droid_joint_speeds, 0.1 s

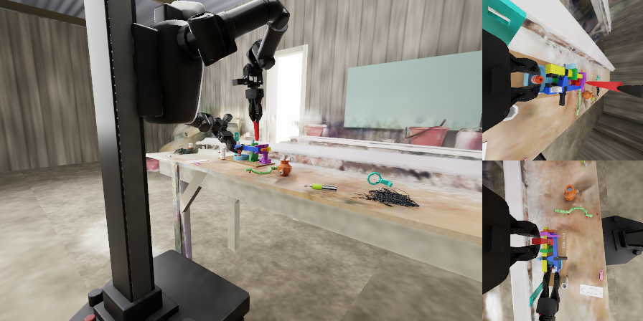R joints 55 -157 -48 -92 -12 -23 59, 471 -84 233, 8 -1 -100, 16 99 0, 18. L joints 133 155 133 -47 11 -8 -75, 511 68 52, -9 -82 -57, -99 10 1, 25. Camera -577 -840 258, 76 62 -18, 63 -77 0

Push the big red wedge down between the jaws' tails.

[0.00, 0.00, 0.00, 0.00, 0.00, 0.00, 0.00, 0.97, 0.13, -0.10, 0.14, -0.10, 0.19, 0.03, 0.01, 0.89]
